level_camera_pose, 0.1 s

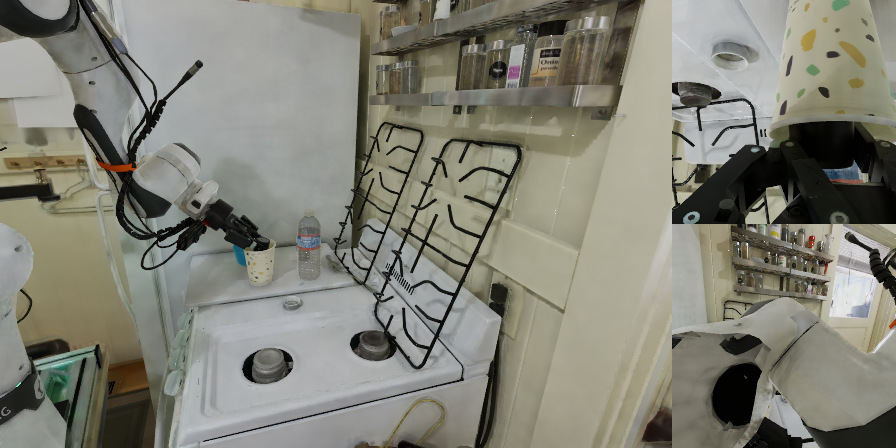R -185 363 838, 80 60 -1, 0 2 100, 38. Camera 508, 1 34 94, 100 -2 0
R454591459580560499500502600038

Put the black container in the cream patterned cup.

R454591461580560500501500600000
